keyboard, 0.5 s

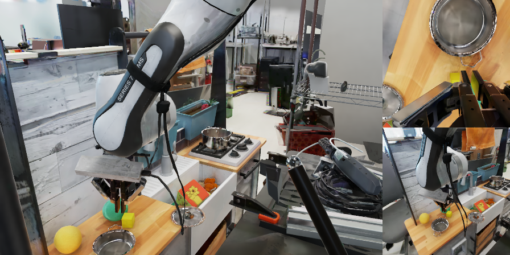R -179 437 658, -6 100 7, -99 -6 8, 12. Camera 638, 0 32 95, 100 0 0

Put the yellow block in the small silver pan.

> d2 w11 q20 l1 z31
